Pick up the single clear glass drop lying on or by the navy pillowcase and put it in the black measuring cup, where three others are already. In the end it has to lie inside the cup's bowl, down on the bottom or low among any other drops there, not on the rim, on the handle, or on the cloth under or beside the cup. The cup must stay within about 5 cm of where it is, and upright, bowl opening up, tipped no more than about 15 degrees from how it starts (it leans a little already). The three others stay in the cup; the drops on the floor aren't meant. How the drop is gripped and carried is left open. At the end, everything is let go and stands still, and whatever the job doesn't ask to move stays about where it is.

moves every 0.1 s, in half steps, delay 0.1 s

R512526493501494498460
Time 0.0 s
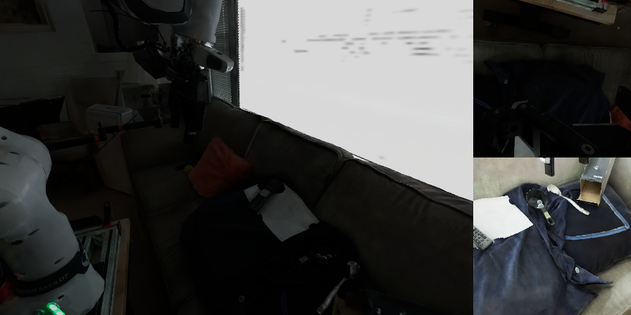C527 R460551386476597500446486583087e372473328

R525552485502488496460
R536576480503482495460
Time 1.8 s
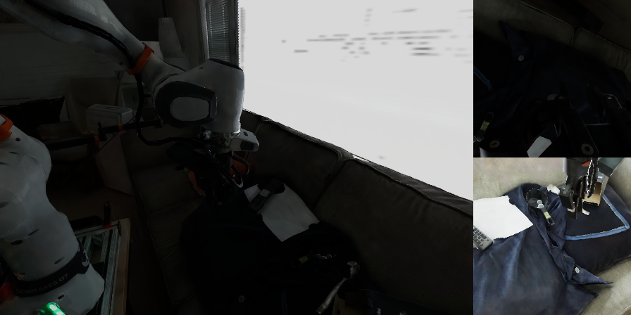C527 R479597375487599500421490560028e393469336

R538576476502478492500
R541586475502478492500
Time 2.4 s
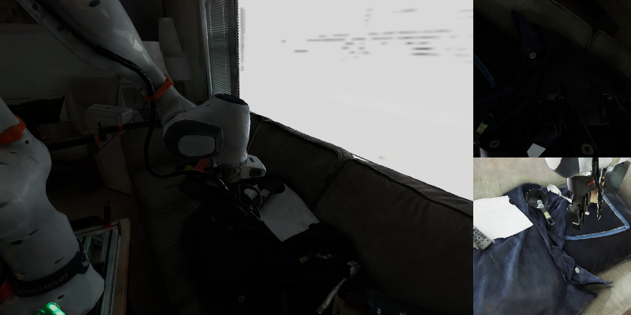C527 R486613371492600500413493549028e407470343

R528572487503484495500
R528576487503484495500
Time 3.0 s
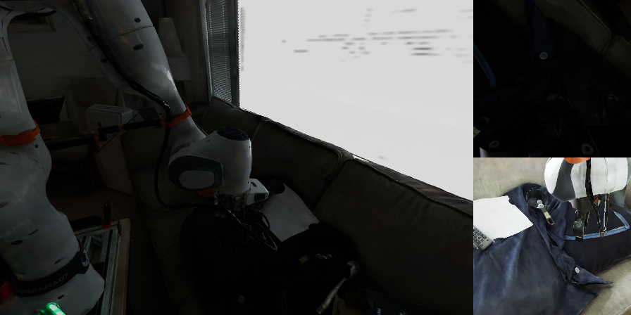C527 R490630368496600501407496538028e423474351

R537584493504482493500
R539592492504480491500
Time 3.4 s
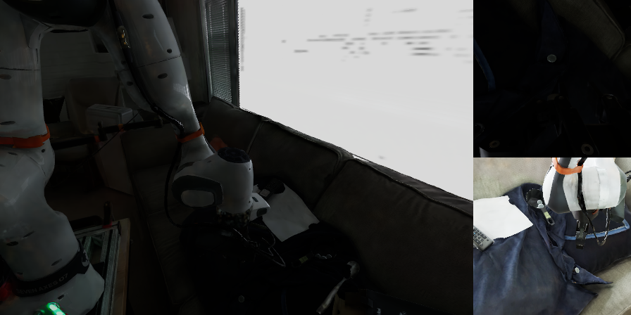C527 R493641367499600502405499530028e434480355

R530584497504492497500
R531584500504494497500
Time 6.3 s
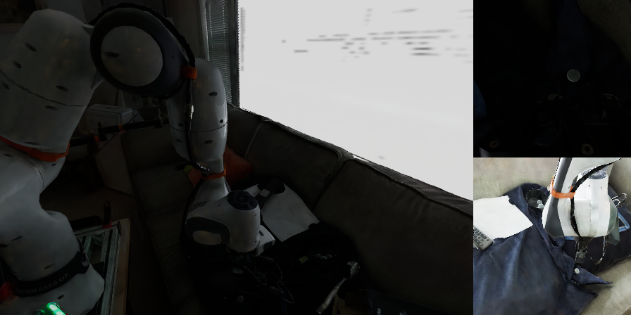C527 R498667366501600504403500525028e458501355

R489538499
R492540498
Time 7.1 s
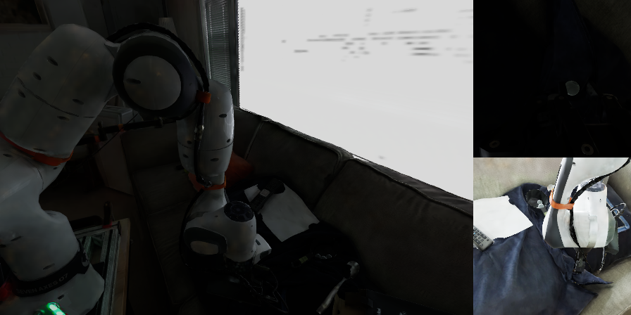C527 R496675365501600503403500525028e463508355

R504518502
R504512502
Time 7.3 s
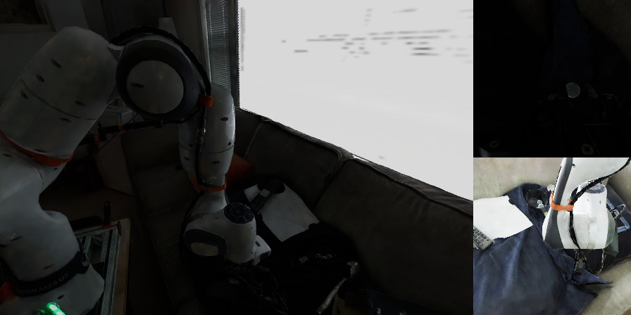C527 R496676365501600503403500526028e464509355

R502508501
R502504501
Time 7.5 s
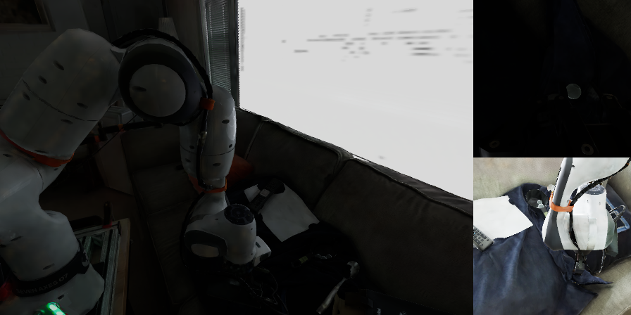C527 R496677366501600503403500526028e465510355

hold
hold
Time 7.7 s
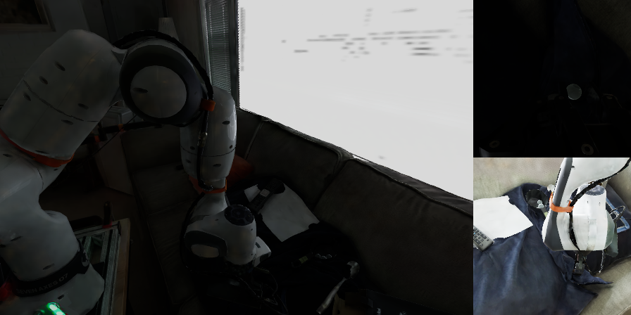C527 R496678366501600503403500526028e465510355

hold
hold
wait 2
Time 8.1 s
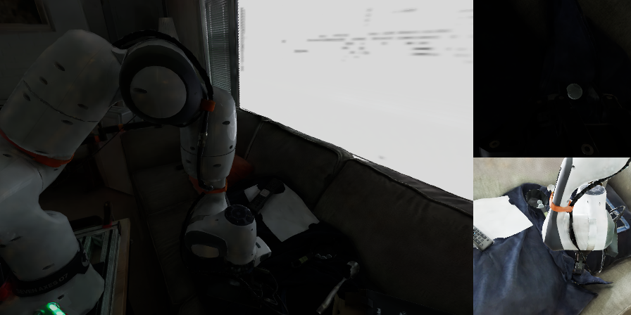C527 R496678366501600503403500526028e465510354

hold
hold
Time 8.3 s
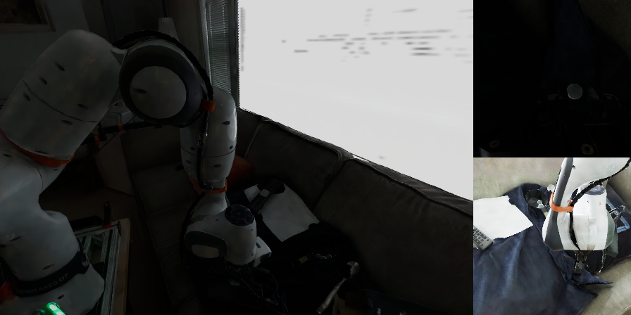C527 R496678366501600504403500525028e465510354

hold
hold
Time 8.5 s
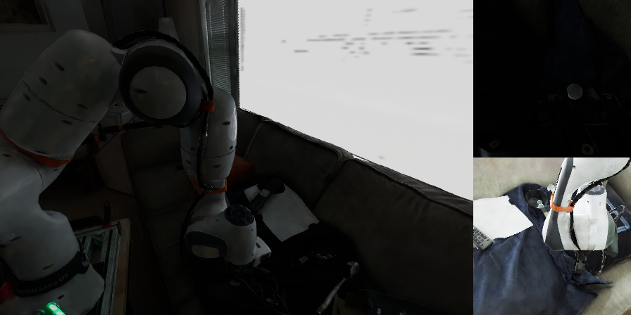C527 R496678366501600504403500525028e465510354

R500502500
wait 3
R500502500500500500471
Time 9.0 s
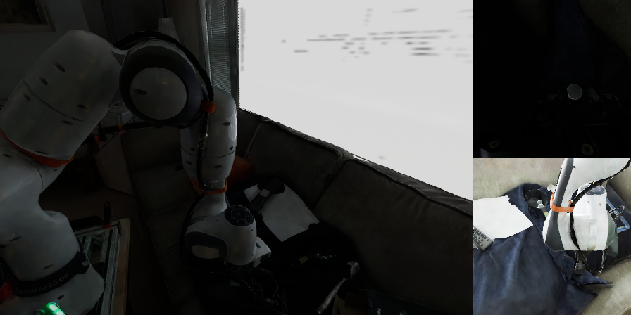C527 R496678366501600504403500525028e465511354

R500500500500500500471
R500500500500500500475
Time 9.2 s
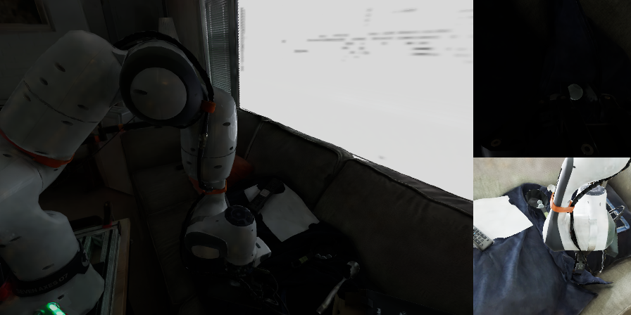C527 R496678366501600504403500524021e465511354

R500500500500502500483
R500500500500502500483
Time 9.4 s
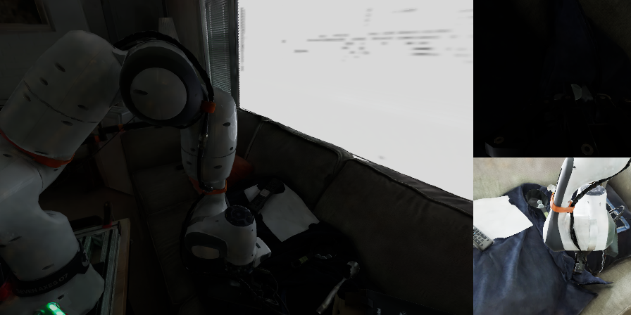C527 R496678366501600504403500524017e465511354

R500500500500502500483
hold
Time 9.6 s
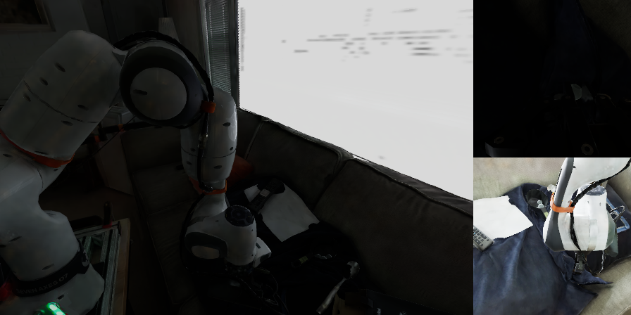C527 R496678366501600504403500525017e465511354

hold
hold
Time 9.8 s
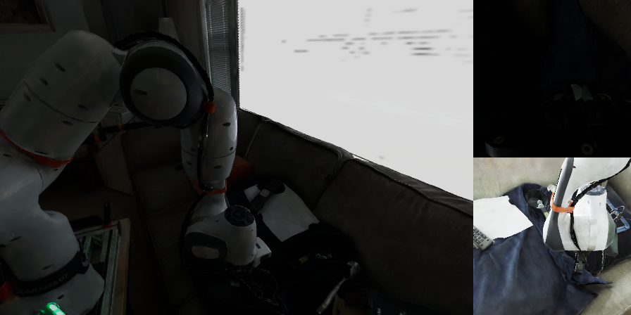C527 R497678366501600504403500525017e465511354

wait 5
R500486500
R503474499
R511444501
R519412502
R539380508503510499490
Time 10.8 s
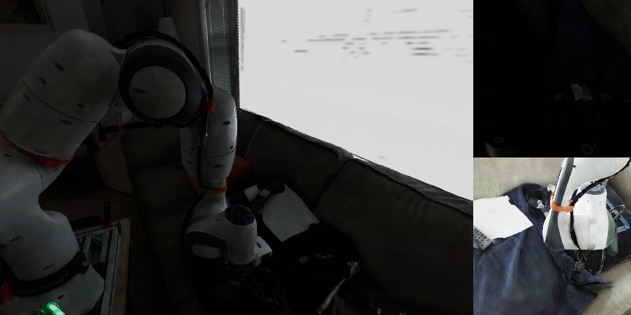C527 R497677366501600504403500525017e465510354

R550358511504520502490
R567358517506532501490
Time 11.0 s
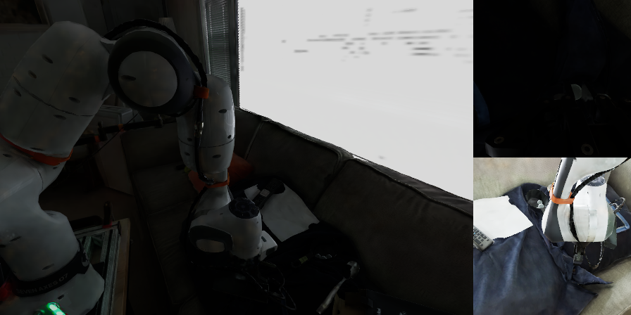C527 R503670367504600505404502528017e461505354

R579364525506538501490
R579390530507538499490
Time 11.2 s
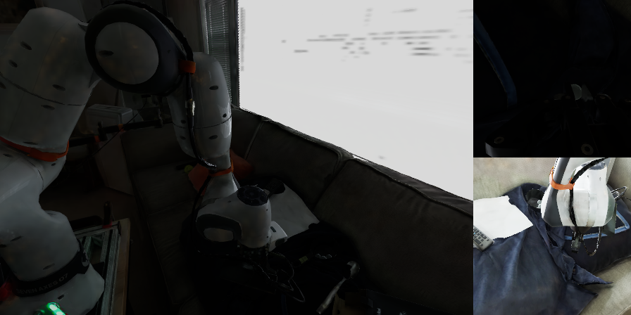C527 R510661367505600506407503536017e457498354

R577416533508536502490
R570436534508532502490
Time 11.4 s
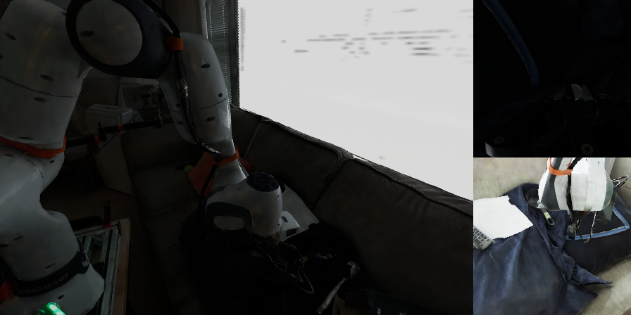C527 R517653369508599507410504544017e453495354

R545460526507524504490
R549466526507522504490
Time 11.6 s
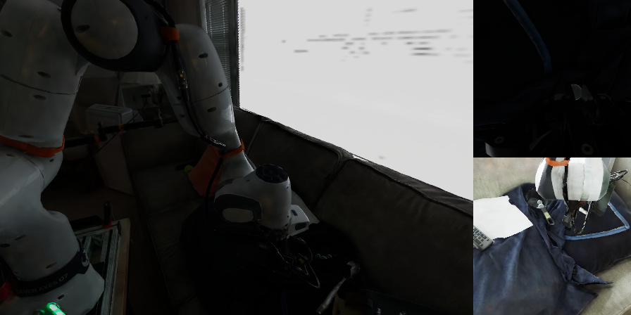C527 R523649371510599508414504551017e452494355

R557468530507524504490
R571466532508528502490
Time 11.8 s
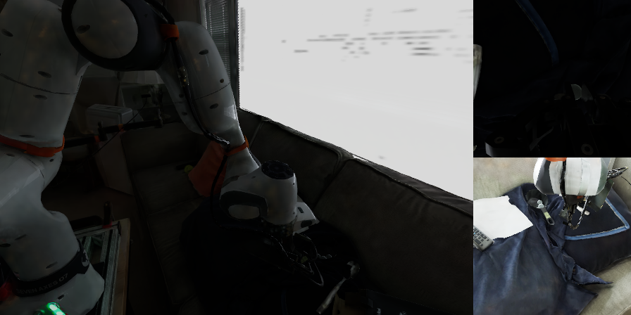C527 R527646372511599509417504556017e452494356

R557476530507522504490
R560484532507522504490
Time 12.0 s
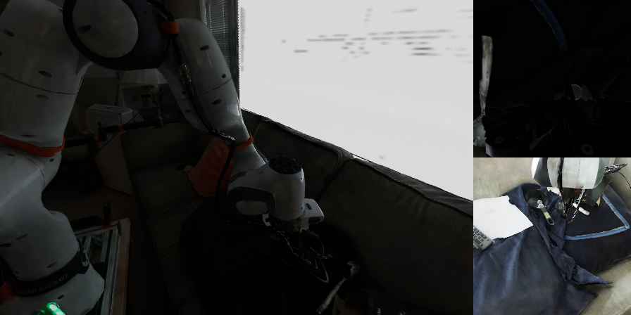C527 R533644373512599509421504561017e452494356

R567490532507524504490
R580490537508528502490
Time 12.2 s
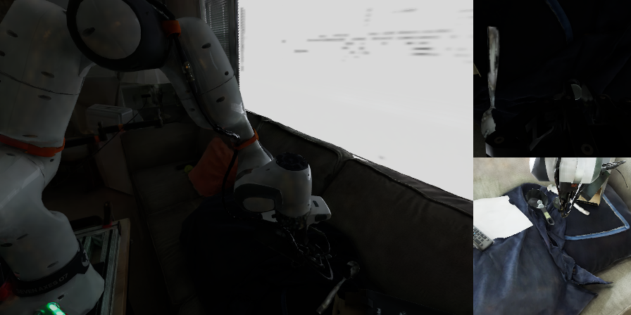C527 R537642374514599510424504565017e453495357

R562492532507520504490
R566496534507520504490
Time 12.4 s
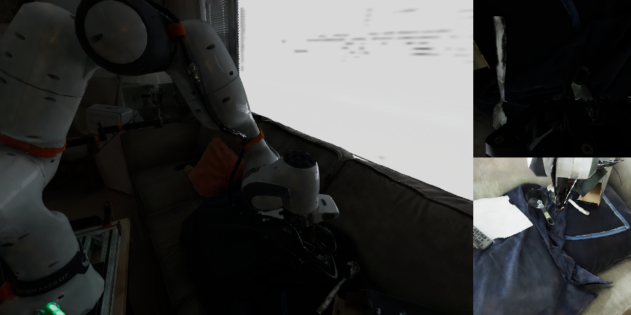C527 R542641375515598510428504569017e454496358

R567498535507522504490
R571498537508522502490
